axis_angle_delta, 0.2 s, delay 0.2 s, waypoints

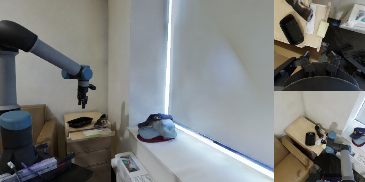R 487 103 235, 4 18 -98, -38 -91 -18, 66. Camera -382 -807 506, 88 45 -13, 46 -89 2

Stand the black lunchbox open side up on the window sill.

position: 12.2 8.0 -10.5; rotation: 0.43 -0.15 0.89 17.2; gripper: 4.8
